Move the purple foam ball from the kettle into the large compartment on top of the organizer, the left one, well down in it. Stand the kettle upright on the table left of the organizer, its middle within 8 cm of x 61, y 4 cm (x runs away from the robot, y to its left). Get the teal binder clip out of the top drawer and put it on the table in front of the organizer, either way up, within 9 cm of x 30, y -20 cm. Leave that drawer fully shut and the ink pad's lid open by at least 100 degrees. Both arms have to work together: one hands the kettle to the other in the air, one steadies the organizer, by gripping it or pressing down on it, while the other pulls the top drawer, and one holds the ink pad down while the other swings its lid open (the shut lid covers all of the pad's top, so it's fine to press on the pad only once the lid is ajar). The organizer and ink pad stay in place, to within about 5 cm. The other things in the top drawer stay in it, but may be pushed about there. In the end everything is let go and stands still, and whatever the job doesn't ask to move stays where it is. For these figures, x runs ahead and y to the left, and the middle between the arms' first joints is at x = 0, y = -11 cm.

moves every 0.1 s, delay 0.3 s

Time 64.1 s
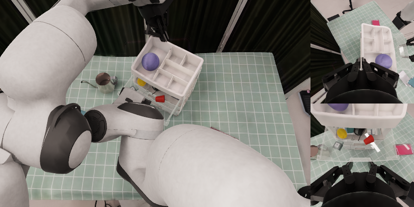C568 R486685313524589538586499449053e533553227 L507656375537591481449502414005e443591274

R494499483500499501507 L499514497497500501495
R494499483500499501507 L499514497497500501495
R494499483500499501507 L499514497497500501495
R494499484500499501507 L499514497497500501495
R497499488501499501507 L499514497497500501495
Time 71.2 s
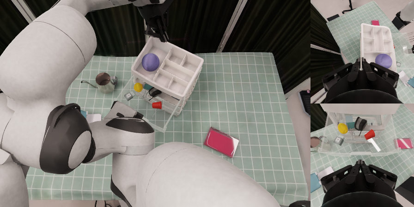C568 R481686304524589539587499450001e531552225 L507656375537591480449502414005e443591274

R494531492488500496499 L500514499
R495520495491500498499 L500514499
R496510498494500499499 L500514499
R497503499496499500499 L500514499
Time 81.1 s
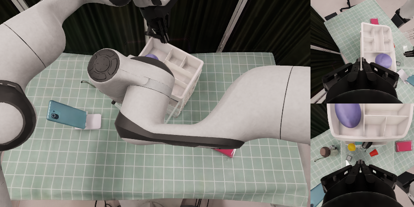C568 R483671321510598518585501448001e574570253 L507656373534592481447502415005e424602283

R512511526 L498514504496497498495
R511511527503500499499 L499514504496497498495
R506512521 L499514504496497498495
R502512515 L498514504496497498495
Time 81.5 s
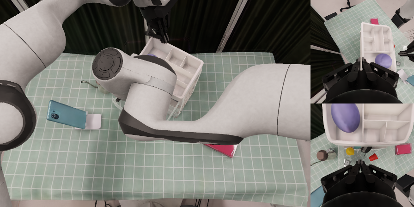C568 R486674326513597519585499447001e573571254 L507656373534592481447502415005e424602283

R498511509 L498514504496497498495
R496510507501500503499 L498514504496497498495
R495508506501500503499 L498514504496497498495
R495506506502501504499 L498514504496497498495
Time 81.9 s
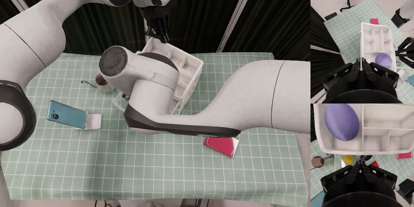C568 R490679331516597520585497447001e573573257 L507656373534592481447502415005e424602283

R494504506502501504499 L498514504496497498495
R495503505502501504499 L498514504496497498495
R495504504502501503499 L498514504496497498495
R495505504502502503499 L498514504496497498495
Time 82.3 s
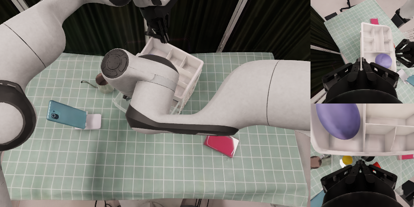C568 R490682331516597520586497448001e572574259 L507656373534592481447502415005e424602283

R495505503501502504499 L498514504496497498495
R495505503501502504499 L498514504496497498495
R495505502501502504499 L498514504496497498495
R495505501501502504499 L498514504496497498495
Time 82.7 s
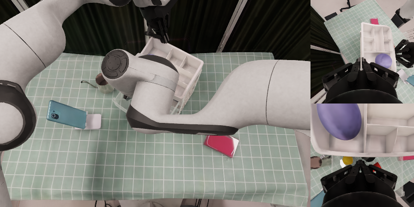C568 R490682332516597521586497449001e572574259 L507656373534592481447502415005e424602283

R492505498501502504499 L498514504496497498495
R490505495501502504499 L498514504496497498495
R489505490501502503499 L498514504496497498495
R488505486501502503499 L498514504496497498495
R488505483 L498514504496497498495
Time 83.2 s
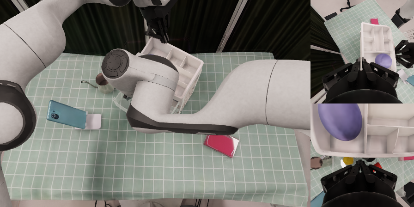C568 R490682332515597521586498449001e572574259 L507656373534592481447502415005e424602283

R489505481 L498514504496497498495
R490505479499501502499 L499514504496497498495
R491505477 L499514504496497498495
R494505474497501503499 L499514504496497498495
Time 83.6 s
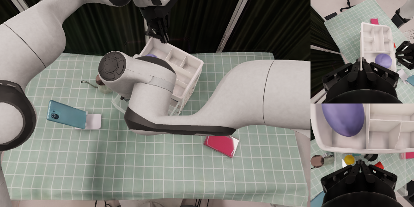C568 R487682331515597521585499448001e572574259 L507656373534592481447502415005e424602283

R495505471496501504499 L498514504496497498495
R497505468494502505499 L498514504496497498495
R499505466493502505499 L498514504496497498495
R501505468493503505499 L498514504496497498495
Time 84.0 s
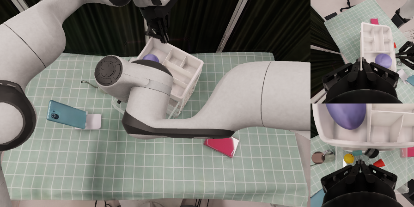C568 R485682328514597521586499449001e571574259 L507656373534592481447502415005e424602283

R501505469493503505499 L498514504496497498495
R501505474494502505499 L498514504496497498495
R502505478495502504499 L498514504496497498495
R502504481495502503499 L498514504496497498495
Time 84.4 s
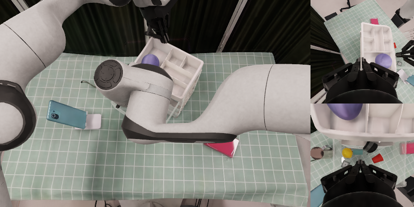C568 R484682323512598519586499449001e572574258 L508656373534592481447502415005e424602283

R502504482495502503499 L498514504496497498495
R502503483496502503499 L498514504496497498495
R502501483496502502499 L498514504496497498495
R502499483496502502499 L498514504496497498495
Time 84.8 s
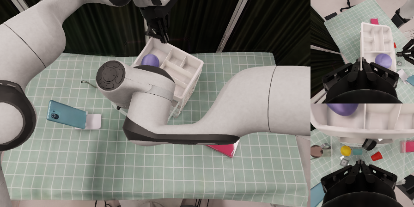C568 R484683321510598517586500449001e574574258 L508656373534592481447502415005e424602283

R502498484496502502499 L498514504496497498495
R503498485497501502499 L498514504496497498495
R503498487497501502499 L498514504496497498495
R503498488497501502499 L498514504496497498495
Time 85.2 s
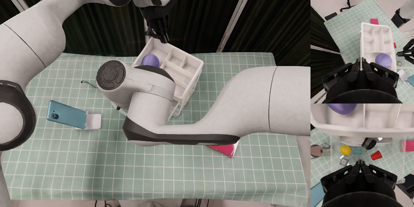C568 R484683321510598516586500448001e574574258 L508656373534592481447502415005e424602283

R503498489497501502499 L498514504496497498495
R503498490497501501499 L498514504496497498495
R503498492 L498514504496497498495
R502498495 L498514504496497498495
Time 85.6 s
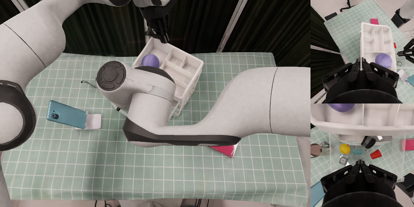C568 R484683319509598515586500448001e575574257 L508656373534592481447502415005e424602283

R502498499 L498514504496497498495
R501498502 L498514504496497498495
R500498503 L498514504496497498495
R499498503 L498514504496497498495
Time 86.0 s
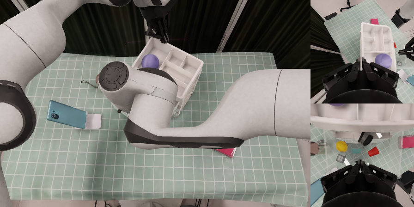C568 R484683317508599513585499447001e576574257 L508656373534592481447502415005e424602283

R499498502 L498514504496497498495
R499499502 L498514504496497498495
R500499503 L498514504496497498495
R500499503 L498514504496497498495
R500499503 L498514504496497498495
R500499502 L498514504496497498495
L498514504496497498495
L498514504496497498495
L498514504496497498495
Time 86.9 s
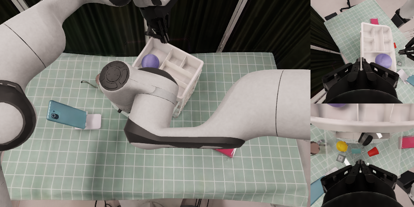C568 R484682317508599512585500448001e576574256 L508656373534592481447502415005e424602283

L498514504496497498495
L498514504496497498495
L498514504496497498495
L498514504496497498495
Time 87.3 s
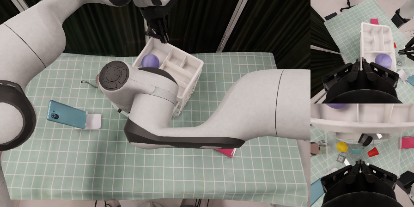C568 R485682317508599513585500448001e576573256 L508656373534592481447502415005e424602283

R499500504501499500540 L498514504496497498495
R499500508502498500540 L498514504496497498495
R500499513503497499538 L498514504496497498495
R500499516504496498529 L498514504496497498495
R501499517504495498520 L498514504496497498495
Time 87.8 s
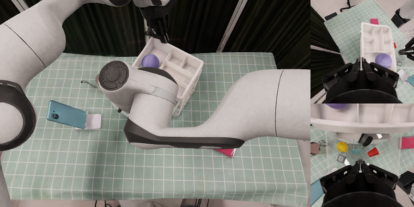C568 R484682317508599513585500448009e575573256 L508656373534592481447502415005e424602283

R501499518505495498511 L498514504496497498495
R501500514504496498500 L498514504496497498495
R501502510503497498500 L498514504496497498495
R503504510503498499500 L498514504496497498495
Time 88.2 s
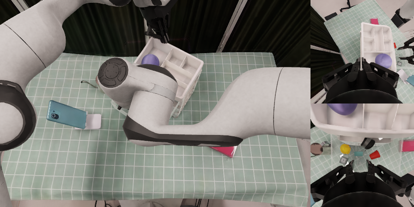C568 R484681320508599515587500450041e575573256 L508656373534592481447502415005e424602283

R505505512 L498514504496497498495
R507506515 L498514504496497498495
R507507517 L498514504496497498495
R506508516 L498514504496497498495
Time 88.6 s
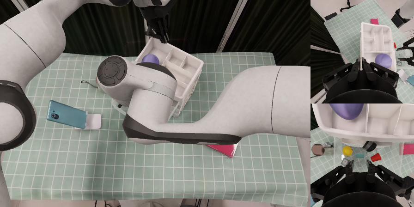C568 R484680322509598517588500453042e574573256 L508656373534592481447502415005e424602283

R504508514 L498514504496497498495
R502506510 L498514504496497498495
R500505507 L498514504496497498495
R499504505 L498514504496497498495
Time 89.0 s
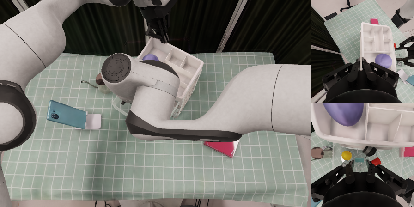C568 R487682326510598517588500453042e574573257 L508656373534592481447502415005e424602283

R498504504 L498514504496497498495
R499504504501499500460 L498514504496497498495
R499504504501499500460 L498514504496497498495
R499504503501500501461 L498514504496497498495
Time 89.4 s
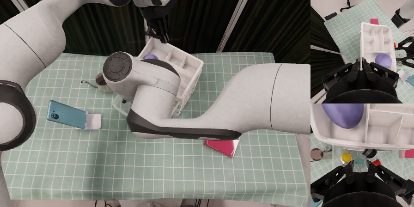C568 R487682327510598518588500453042e574574257 L508656373534592481447502415005e424602283

R499503502500500501470 L498514504496497498495
R498504500499501501471 L498514504496497498495
R499504499499501501471 L498514504496497498495
R499503498499501501471 L498514504496497498495
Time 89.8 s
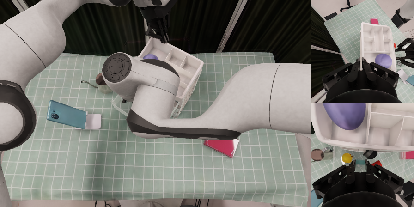C568 R487682328510598519589500454029e574574258 L508656373534592481447502415005e424602283

R500503497 L498514504496497498495
R500503497 L498514504496497498495
R500503496 L498514504496497498495
R500503496 L498514504496497498495
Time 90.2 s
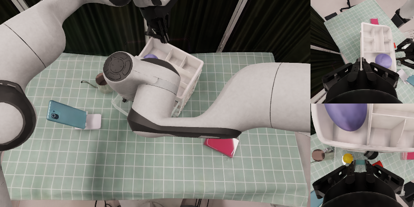C568 R487682329509598519589501454029e574575258 L508656373534592481447502415005e424602283

R500503496 L498514504496497498495
R500503496 L498514504496497498495
R500503496 L498514504496497498495
R500503496 L498514504496497498495
R500503496 L498514504496497498495
R500503496 L498514504496497498495
R500503496 L498514504496497498495
R500503496 L498514504496497498495
R500503496 L498514504496497498495
R500503496 L498514504496497498495
R500503496 L498514504496497498495
R500503496 L498514504496497498495
R500503496 L498514504496497498495
R500496496 L498514504496497498495
R500489496 L498514504496497498495
R499473494 L498514504496497498495
R499457493 L498514504496497498495
R498448484498502499490 L498514504496497498495
R499445477496501499490 L498514504496497498495
R496461460493502500490 L498514504496497498495
R494476446491503501490 L498514504496497498495
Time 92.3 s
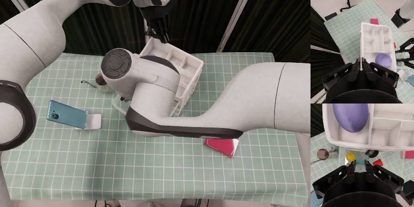C568 R485679328508598520589502454029e575574258 L508656373534592481447502415005e424602283

R492490434489503502490 L498514504496497498495
R491498426488504502490 L498514504496497498495
R494507434489505502490 L498514504496497498495
R497514444491505501490 L498514504496497498495
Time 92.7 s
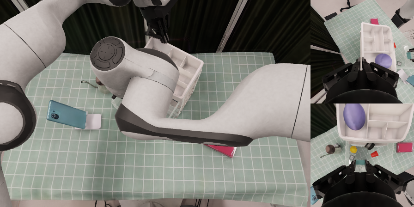C568 R480665320504599515587504452029e578572253 L508656373534592481447502415005e424602283

R503524462493504500490 L498514504496497498495
R505531476495503500490 L498514504496497498495
R510527494498502499490 L498514504496497498495
R514522507501502498490 L498514504496497498495
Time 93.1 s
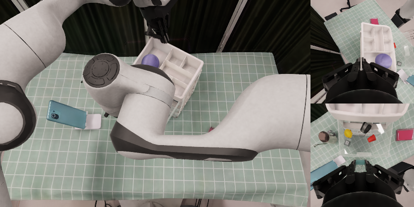C568 R476667305502600507586502449029e580572252 L508656373534592481447502415005e424602283

R519512519504502497490 L498514504496497498495
R521506526506501496490 L498514504496497498495
R523501531507501495490 L498514504496497498495
R525499535507500494490 L498514504496497498495
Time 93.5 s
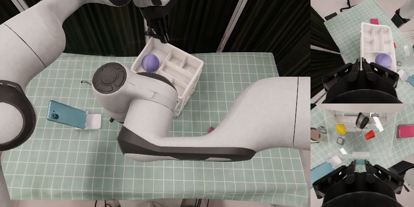C568 R479675304502600504585501448029e580573253 L508656373534592481447502415005e424602283

R526498536508500493490 L498514504496497498495
R527498535510499492490 L498514504496497498495
R526497533512499491490 L498514504496497498495
R524496530513499490490 L498514504496497498495
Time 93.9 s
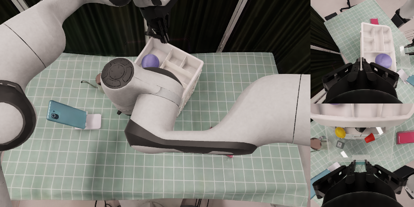C568 R484677313504600509584501446029e581574253 L508656373534592481447502415005e424602283

R523495528515499488490 L498514504496497498495
R522495527517500487490 L498514504496497498495
R519494523516501488490 L498514504496497498495
R516495518513501489490 L498514504496497498495
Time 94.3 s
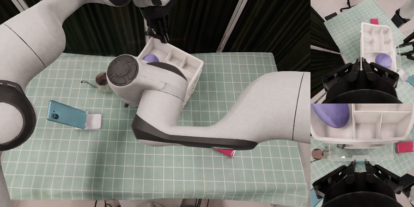C568 R490677322509598519585502447029e580573253 L508656373534592481447502415005e424602283

R513495513509502492490 L498514504496497498495
R512495510506502494490 L498514504496497498495
R511495509505502495490 L498514504496497498495
R510495509504501496490 L498514504496497498495
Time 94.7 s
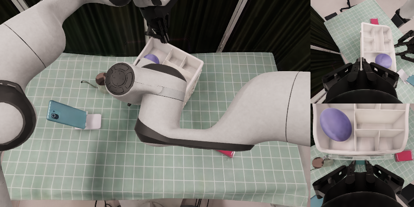C568 R494677329517594530586502448029e576570251 L508656373534592481447502415005e424602283

R508495507503501497490 L498514504496497498495
R506495504503501497490 L498514504496497498495
R505495503502501497490 L498514504496497498495
R505495502502501497490 L498514504496497498495
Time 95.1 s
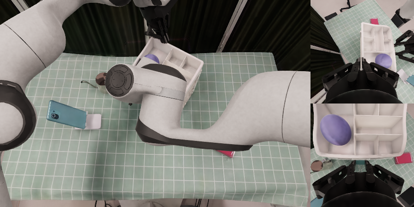C568 R496677331519593533585501448029e574568250 L508656373534592481447502415005e424602283

R505495502502501497490 L498514504496497498495
R504495501502501497490 L498514504496497498495
R504496501502501497490 L498514504496497498495
R503496500 L498514504496497498495
R503497500 L498514504496497498495
R503498500 L498514504496497498495
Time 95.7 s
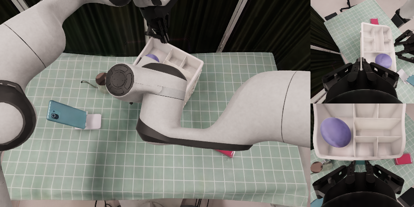C568 R497677332520592534585501448029e573568250 L508656373534592481447502415005e424602283

R503499500 L498514504496497498495
R503500500 L498514504496497498495
R503500500 L498514504496497498495
R503500500 L498514504496497498495
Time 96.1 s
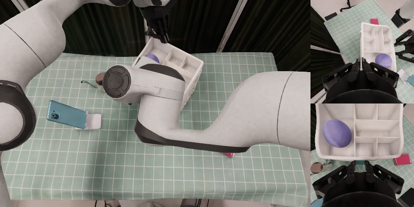C568 R497676332521591535585500447029e571566249 L508656373534592481447502415005e424602283

R503500500 L498514504496497498495
R503500500 L498514504496497498495
R503500500 L498514504496497498495
R503500500 L498514504496497498495
R503500500 L498514504496497498495
R499500494497500502490 L498514504496497498495
R495501488494500504490 L498514504496496498495
R489502475489503507490 L498514505496496498495
R483504463485504510490 L498514505496496498495
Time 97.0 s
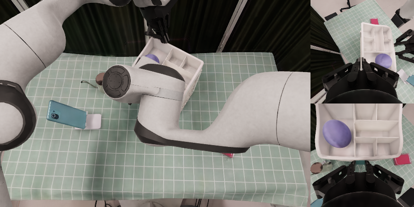C568 R497676332521591535585500447029e571566249 L508656373534592481447502415005e424602283

R486508450486512512490 L498514505496497498495
R493512443488519512490 L498514505496497498495
R502515438491527512490 L498514505496497498533
R507517435493533511490 L498514505496497498533
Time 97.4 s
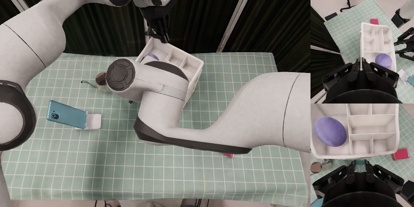C568 R497676328518595526581501441029e573566247 L508656373534592481447502415005e424602283

R509517434494535511490 L498514505496496498531
R508517434494537511490 L496504509497495497521
R507516435495537512490 L493487513499495497512
R506515436496537513490 L490473514500495498500
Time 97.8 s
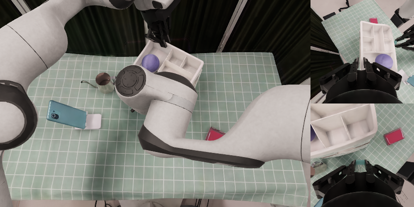C568 R500679315516597516565502424029e577565243 L508658372533592479446500416017e424603283

R504518440497535513490 L487464513501496499500
R502521444497532513490 L487461511
R497532454497525511490 L486460510
R494540464498518509490 L486459510
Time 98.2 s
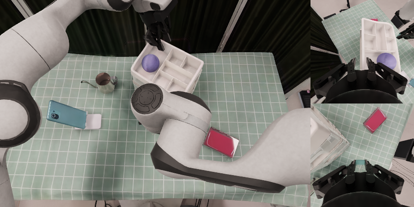C568 R508685297514599506526502403029e584565234 L507661374536590477448499415038e424606285

R490549477499510507490 L489463508
R489554486500504504490 L492467507
R488549493 L496475505
R488541497e470505544 L497481504
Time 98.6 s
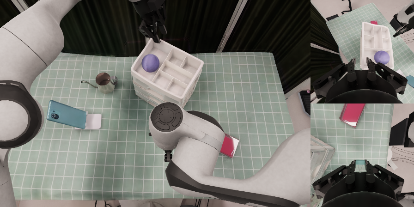C568 R511694286506600500499500400029e587566231 L503653376537590477450499413038e426606284

R487529501503498500490e480508536 L498486503
R487522502503498501490 L497488503
R486517501 L497489503
R486515499 L497490503
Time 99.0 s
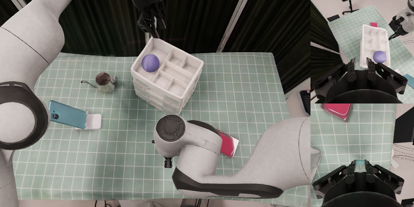C568 R512709283504600498495498400029e581566240 L502648377537590477451498413038e429606284

R485510498500498502490 L497492502
R483507497500498503490 L498494500
R482504496500498503490 L499497499
R483503496500498503490 Le502500500
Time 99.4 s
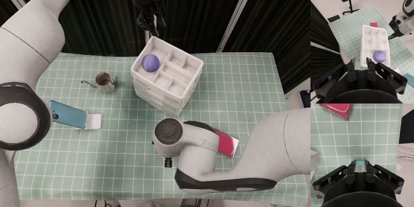C568 R513713284506600500495500400029e578567245 L502647377537590478450499413038e430606284

R483503495499498504514 Le502501500
R484503495499498504514 L500502499e502502500
R485503496499499503514 Le502502500
R489502497500499502507
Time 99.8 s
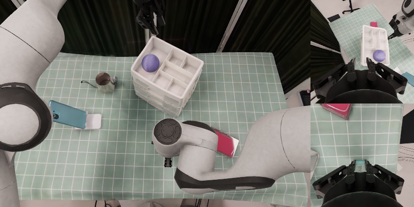C568 R512714284506600500495501400029e577567247 L502645378536591479450500413038e431605284

R494502499
hold
hold
hold
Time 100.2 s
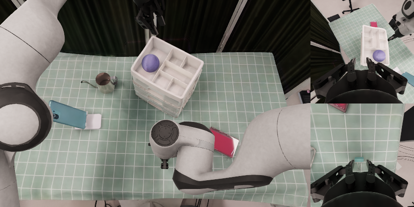C568 R509715283504600500497500400043e578569249 L502645378536591479450500414038e431605284

hold
hold
hold
hold
